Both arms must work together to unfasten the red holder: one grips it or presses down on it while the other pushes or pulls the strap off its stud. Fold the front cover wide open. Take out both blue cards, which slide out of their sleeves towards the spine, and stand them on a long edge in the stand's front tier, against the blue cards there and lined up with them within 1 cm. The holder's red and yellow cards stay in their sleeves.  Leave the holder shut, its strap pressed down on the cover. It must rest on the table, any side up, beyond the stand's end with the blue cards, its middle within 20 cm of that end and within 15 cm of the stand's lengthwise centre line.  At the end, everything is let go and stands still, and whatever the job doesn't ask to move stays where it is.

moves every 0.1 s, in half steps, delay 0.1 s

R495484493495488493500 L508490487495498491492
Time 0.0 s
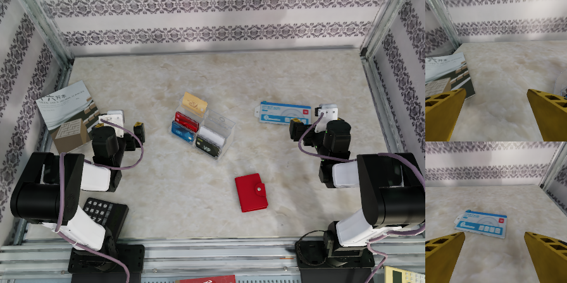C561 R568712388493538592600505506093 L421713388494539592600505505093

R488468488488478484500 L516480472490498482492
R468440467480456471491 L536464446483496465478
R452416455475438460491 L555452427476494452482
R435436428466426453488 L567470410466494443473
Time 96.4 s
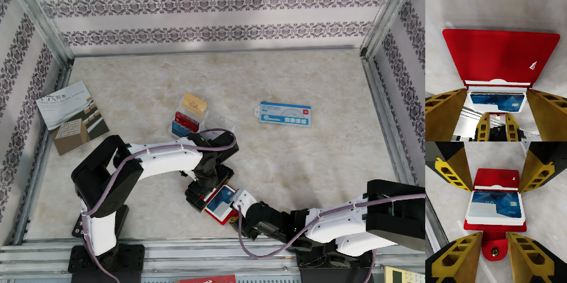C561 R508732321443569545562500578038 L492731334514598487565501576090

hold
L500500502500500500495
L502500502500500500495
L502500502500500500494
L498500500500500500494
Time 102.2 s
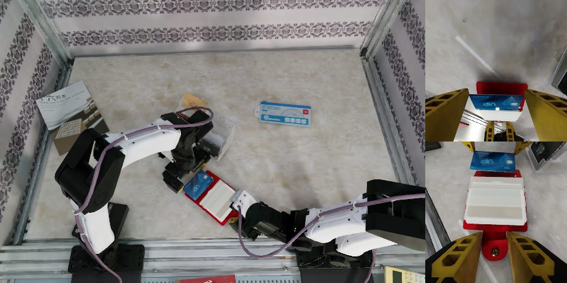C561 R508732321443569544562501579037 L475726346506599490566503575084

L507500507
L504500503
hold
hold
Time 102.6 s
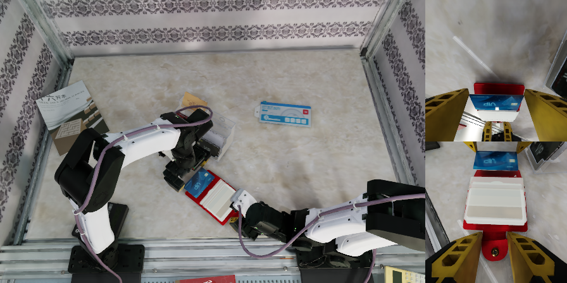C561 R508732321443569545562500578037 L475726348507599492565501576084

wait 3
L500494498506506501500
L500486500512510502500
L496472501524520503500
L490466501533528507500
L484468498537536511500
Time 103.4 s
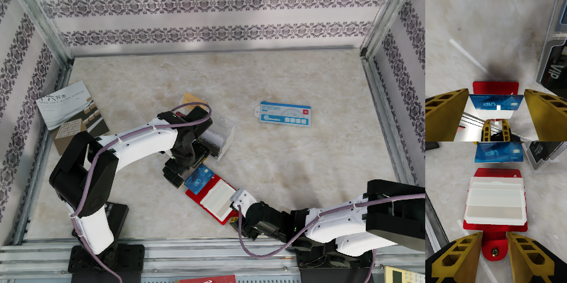C561 R508732321443569545562500578037 L476722350509600500567494574084

L476474499539540513500
L469480506540540516500
L464482509542540516500
L466482515544542516500
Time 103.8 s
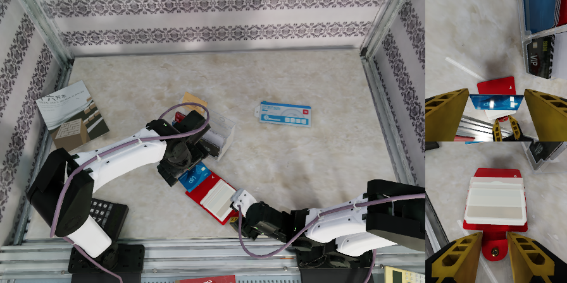C561 R508732321443569545562500578037 L474715350508598517577484562084

L469482522544542516500
L470486528546542517500
L470488530546544517500
L471488534546544515500
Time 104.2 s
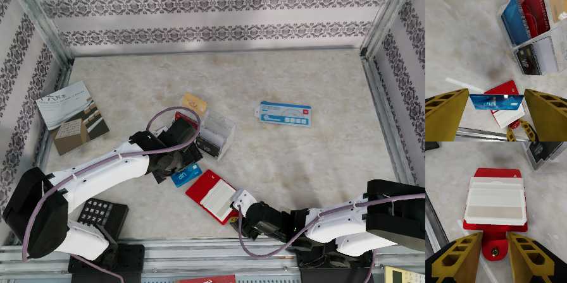C561 R508732321443569545562500578037 L468710352508592538588476541084

L472486541548542515500
L473486547549542513500
L475488551551540513500
L480488556551542513500
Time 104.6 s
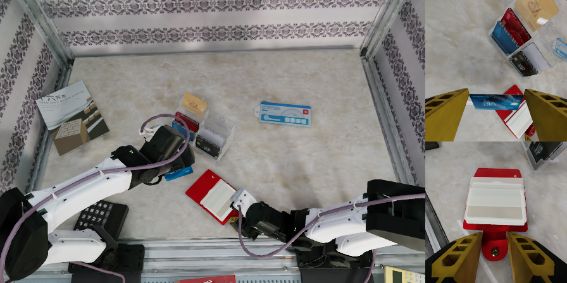C561 R508732321444569545562500578037 L463708355513583554595473518084

L488488559553542511500
L495486562553544509500
L504486561553546507500
L516484561554548505500
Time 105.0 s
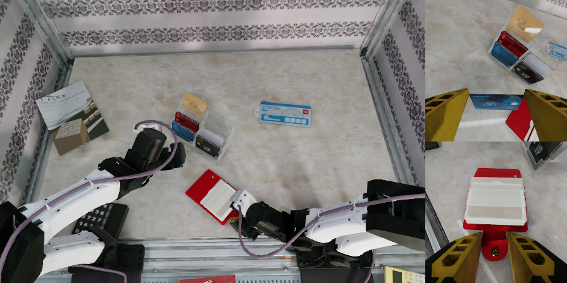C561 R508732321444569545562500578037 L457708361517573566597477500084

L524482560556550504500
L532482561556552504500
L534486557556552506500
L539486554558552506500
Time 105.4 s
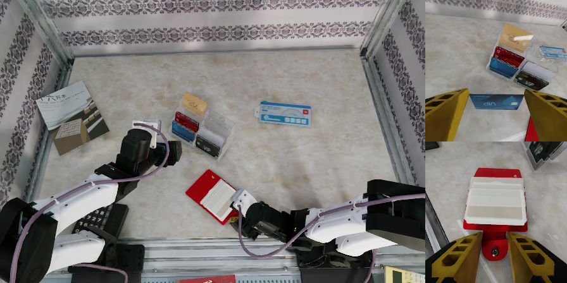C561 R508732321444569545562500578037 L456709370528558576596484477084

L541482550560552504500
L544478547558550502500
L543472540554544502500
L540466530549538499500
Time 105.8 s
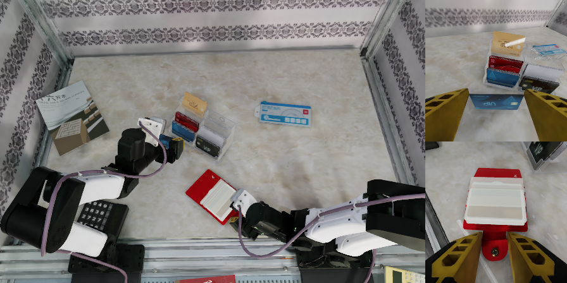C561 R508732321444569545562500578037 L458712377539548579591492460084

L537466521537530497500
L532472517527522498500
L528476516520516499500
L526480520516512498500
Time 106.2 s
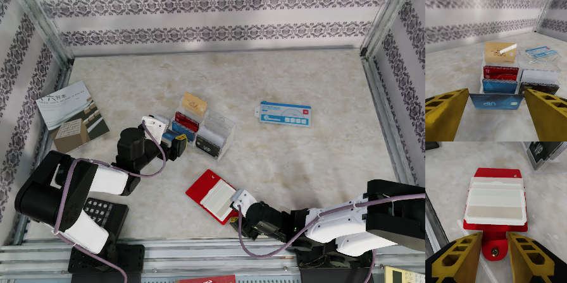C561 R508732321444569545562500578037 L461711381548537580586499449084

L524484515514510498500
L524488513512510498500
L522492513512510498500
L518490513512510498500
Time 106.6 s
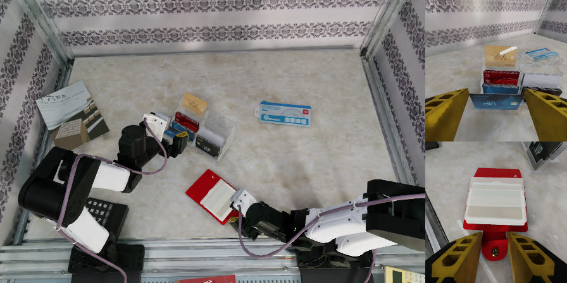C561 R508732321444569545562500578037 L462710383548536580586499449084

L517488508512510498500
L518486504512510498500
L518486502512510498500
L518488502510510497500
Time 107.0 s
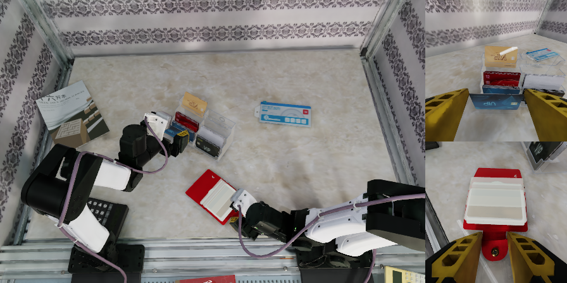C561 R508732321444569545562500578037 L463711384548535580586500448084

L514488504510508499500
L512486504508506499500
L508488503506504499500
L504494501
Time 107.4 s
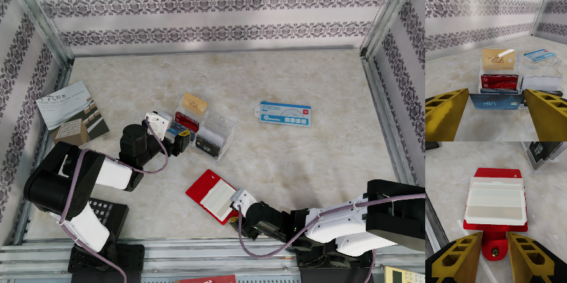C561 R508732321444569545562500578037 L464710385551532580584501446084

hold
hold
L498504498
L498504498
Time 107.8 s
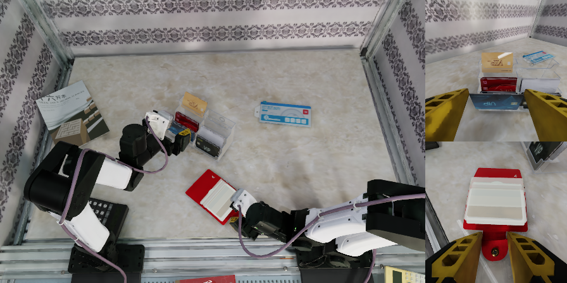C561 R508732321444569545562500578037 L465709385552530580583502445084

L498504498
L498504498
L498504498
L498504498
L498504498
L498504498
L505506505
L512506512495498503500
L519506521494498503500
L523508525493498505500
L512518518493496505500
L501528510491496505500
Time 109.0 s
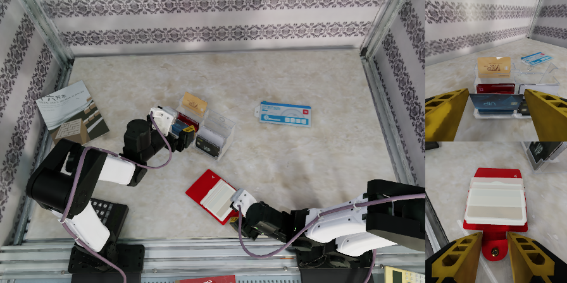C561 R508732321444569545562500578037 L468707388554530578582502443084

L495534505494494503500
L495530505495494503500
L495524505498494502500
L495514505
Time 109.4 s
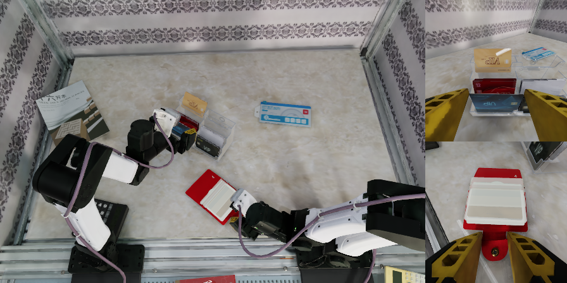C561 R508732321444569545562500578037 L469713387553535577582501443084

L495510505504494499500
L495512503504494499500
L494508503504494499500
L492510501504494501500
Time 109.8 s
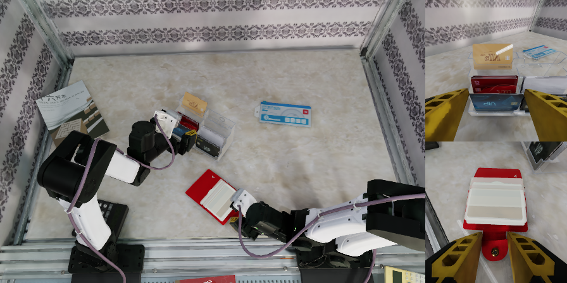C561 R508732321444569545562500578037 L469715388553536577582501443084

L492512499504494501500
L490518497
L491522495
L489518494
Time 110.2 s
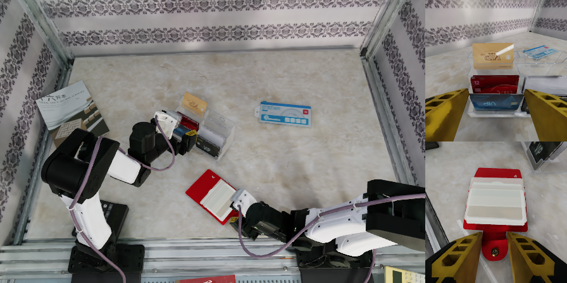C561 R508732321444569545562500578037 L469716388554534577582501443084

L491512495
L490506497
L490506497
L491508495
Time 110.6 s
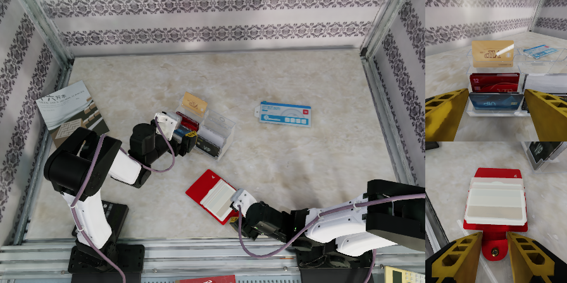C561 R508732321444569545562500578037 L469717388554534577582501443084

L491508495
L492508497
L496506497
hold
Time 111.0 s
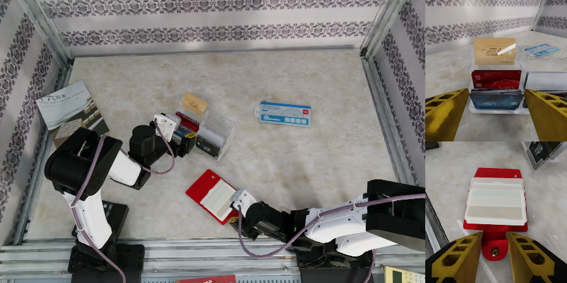C561 R508732321444569545562500578037 L468718388552534578583502444084

hold
hold
hold
hold
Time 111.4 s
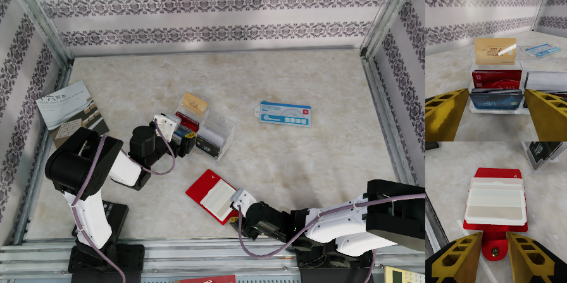C561 R508732321444569545562500578037 L468718388551534579583502445084

hold
L500504500
L500504500498502500514
L500502500498502500509
L500500500500502500506
hold
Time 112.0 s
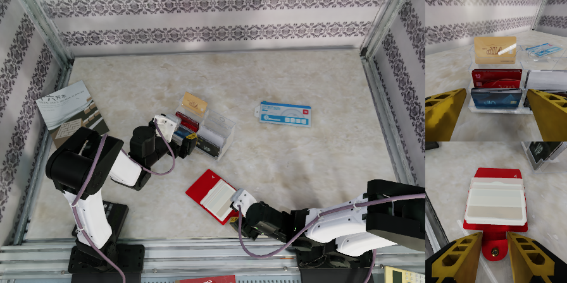C561 R508732321444569545562500578037 L468718387551534579583502445092

hold
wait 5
L491492481
L477484462
L473474448486506502500
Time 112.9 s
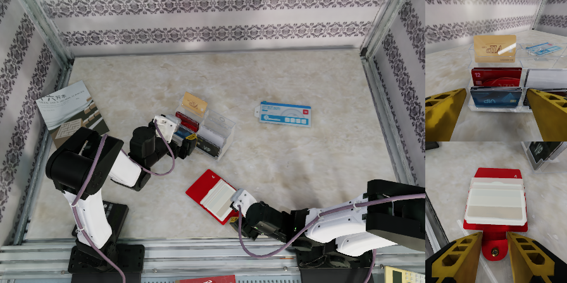C561 R508732321444569545562500578037 L467720386551536578583502445092

L472454452475512503500
L481456451465516505495
L486484438450520511495
L498510427437522515494
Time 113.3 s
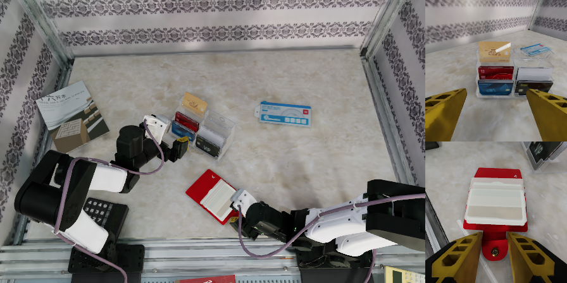C561 R508732321444569545562500578037 L463711379554541574581498442089

L501514421433522515494
L502512415433522515494
L503510409433522515494
L505506408436522513494
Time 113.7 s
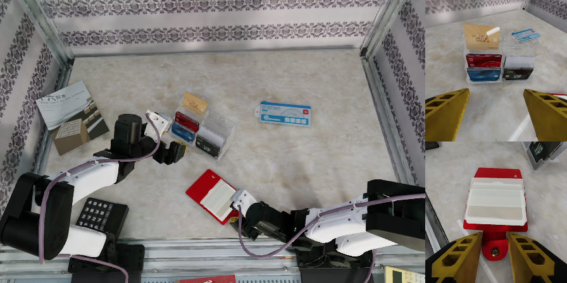C561 R508732321444569545562500578037 L464710372557561555576486436081

L509500406438522514494
R500494498 L516496403440522512494
R500490498 L519496404440524512494
R500488500495500505490 L524502400438524512494
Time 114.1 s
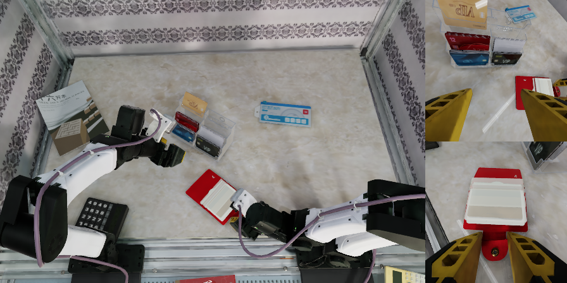C561 R509732321444570545562500578037 L465710363556576533572474436072

R496484499488500512490 L524508400434524513494
R490482501483500520490 L522510400434524513494
R486482496481498524490 L524508402436522511494
R481482493485496522490 L515502421451516507500
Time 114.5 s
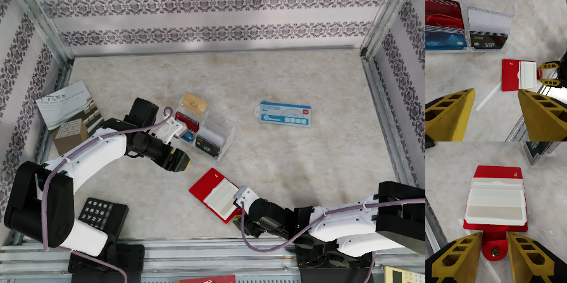C561 R511732322444571542564504577037 L470711354554584506568461437064

R479482491485496522490 L512504425454516508500
R479482491487496524490 L511502433457514506500
R479484493485496524490 L515504437457516506500
R479484493489496523490 L509498447465512505500
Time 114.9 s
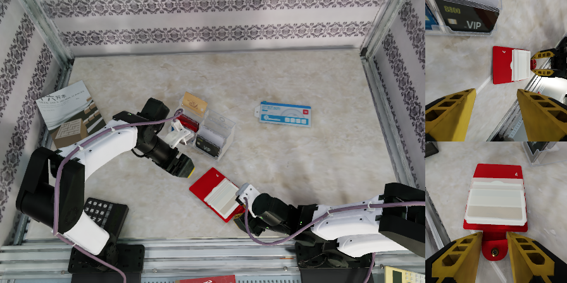C561 R511732322441571539564511576037 L472714348550586488565453441061

R479484491491496519490 L507498452469510504500
R481486491494496515490 L504496458471510502500
R481486491494496515490 L505500462471510502500
R481486491494496515490 L503500462471510504500
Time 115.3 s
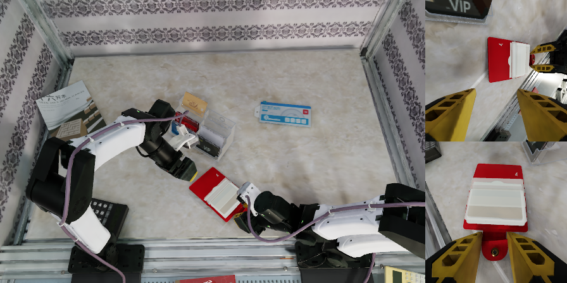C561 R511732322440570537564514576037 L473716345548585479565449443061

R481486491496496514490 L503498462471510504500
R481486491496496512490 L503498462469510504500
R481486491496496512490 L503494464473508502500
R483488492496496512490 L501488464478506501500
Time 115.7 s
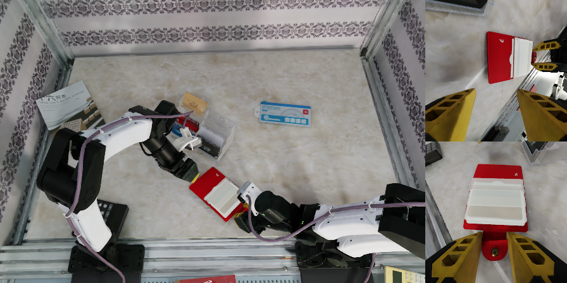C561 R511732322439570537564516575037 L474719344546584471564446445061

R485488494497496510490 L499482464482506501500
R486490496499496508490 L501480466484506500500
R490490499 L500480468484504500500
R494492501 L500480470484504500500
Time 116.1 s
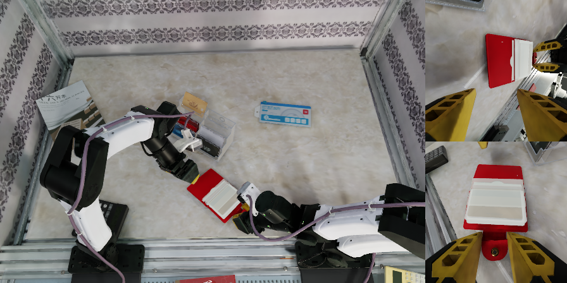C561 R509731321435568534562521576037 L474720343545583468563444446061

R497494508 L498482471486504502500
R499494508 L495488475488502502500
R499494510506502501490 L493494479489502505500
R499496508 L492498485492500503500
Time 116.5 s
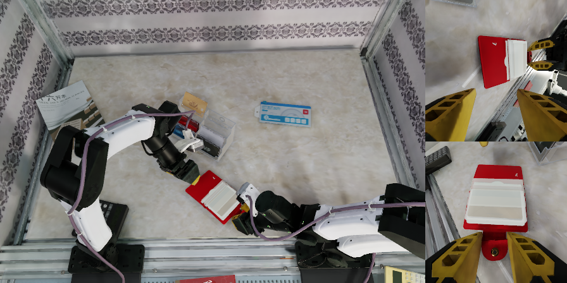C561 R509731320434568532561522576037 L475718341546581464562442447061

R499496508 L495498491
R499496506
R501498506
R503500505
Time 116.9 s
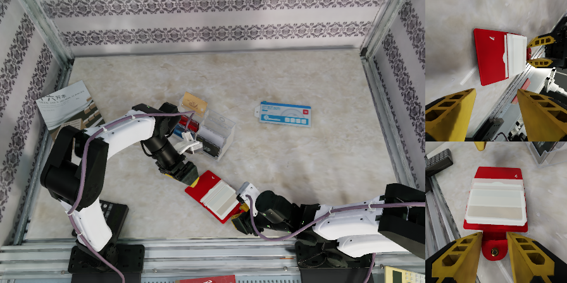C561 R508730321434567533561523576037 L474717339545581461562441449061

R503500505
R501500504
R501500504
hold
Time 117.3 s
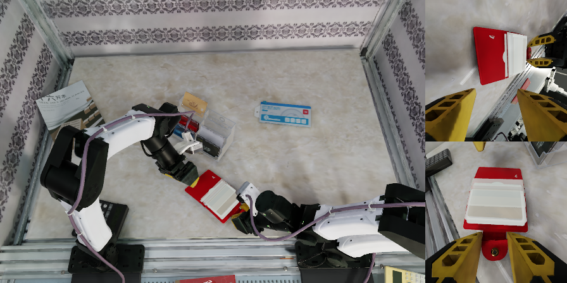C561 R508730321434567534561522576037 L474717339545581461562441449061

hold
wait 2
L504526501502502500500
L510550499502506500500
L513554496502506500500
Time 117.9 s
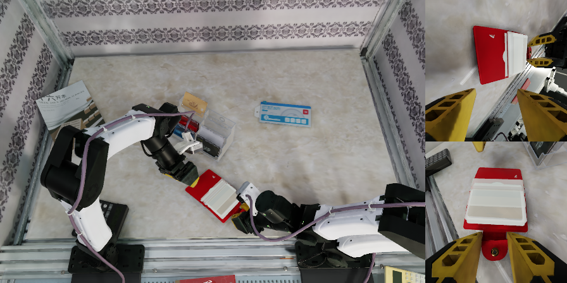C561 R509730321434567534561521576037 L475718340545581461562441449061

L509548491
L506534489
L505528493
L508526489
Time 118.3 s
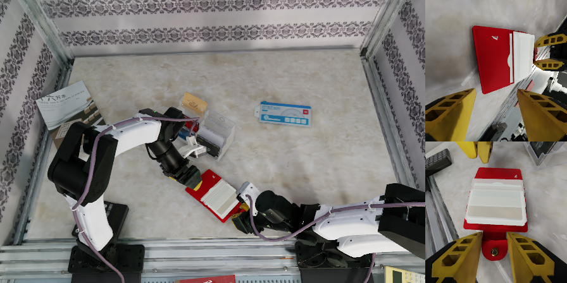C561 R509730321434567534561521576037 L476723339544581460561441447061

L510522483
L513518482
L513514480
L512502484
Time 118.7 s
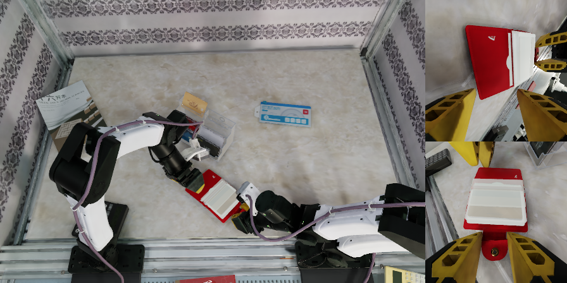C561 R509730321434567534561521576037 L478725338543581460560441445061

L510490483
R500500500505502495490 L515474482496498499500
R500502500512502489490 L519458482497500495500
R500502502516502486490 L531442482495500493500
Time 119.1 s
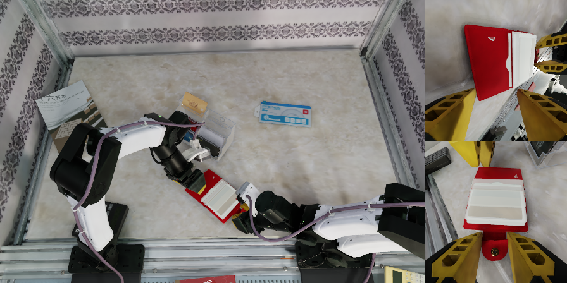C561 R509730321435567534561520577037 L479725337543581461561442446061

R497500506520504485490 L540428485495500491500
R497496510516504488490 L532438488497498492500
R497498508516502488490 L526448485497496495500
R501502508514502486490 L521458481494496497500
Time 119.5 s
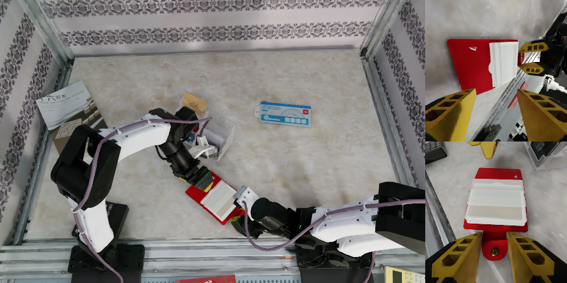C561 R509731321439568540562510578037 L484719336544579459559439446061

R501504504514500486490 L525460481496496497500
R499502504512500488490 L520464487
R500500502509500491490 L516470488
R500500502505500493490 L516472490499496496500
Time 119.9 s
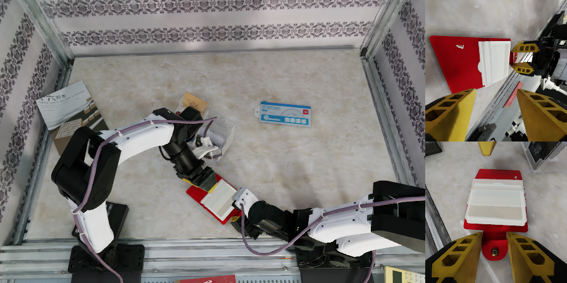C561 R509732321442569544563503578037 L487716334545578457559438448061

R500500502503500494490 L518472490501496494500
L521472491501498494500
R500502502 L521474491501498494500
L521474493503498494500
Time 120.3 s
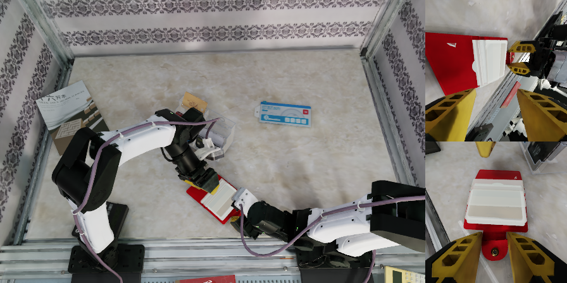C561 R509732322443568545563502578037 L489715332545577455559437450061

R502504498 L517476496503496494500
R502504498 L512478500505496495500
R502504498 L510478503505496495500
L510480503505498493500
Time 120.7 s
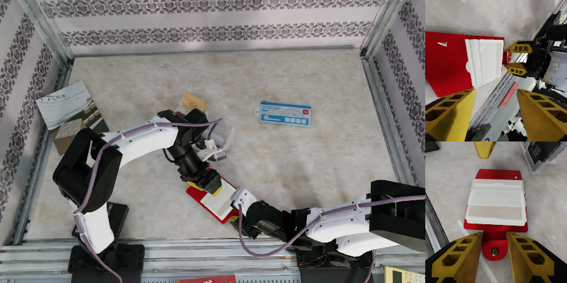C561 R509732322444569545563500578037 L490715331545577454559436451061

L510480503507498493500
L510480503507498493500
L507482505507498495500
L506490503505500497500
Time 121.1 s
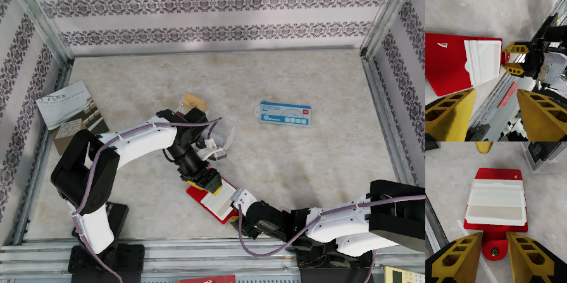C561 R509732322444569545563500578037 L491714331546577455559436451061

L504498503
hold
hold
hold
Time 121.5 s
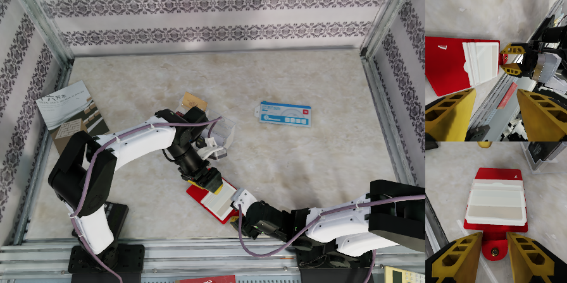C561 R509732322444570545563500578037 L491712331547577457558436450061

hold
R500496500500500502490 L491502507
R500492500497500504490 L480502511
R500488500491500509490 L461506521498500498500
R500484500486500514490 L444508528
R496482497479500519490 L431516531
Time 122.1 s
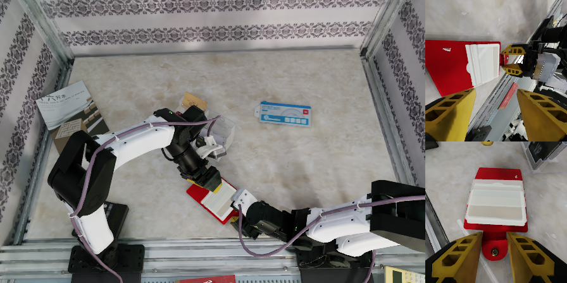C561 R509732322443570544563501578037 L490712334548577458557436449061

R499486496477500521490 L426524522492504501500
R501494490475498519490 L434536509490506503500
R502498488477498517490 L441548502487506504500
R504502486480498513490 L452548493487506504500
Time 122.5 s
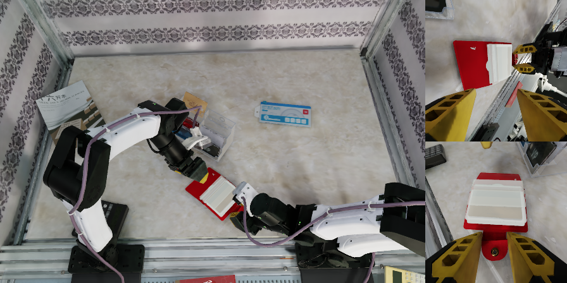C561 R508729323438568540563511577037 L481713341551576461556435448061

R504502486484498510490 L462550485487506504500
R502500488488498511490 L467550477487506506500
R503500490491500509490 L471552478485504506500
R503500492491500507490 L476550483487502504500
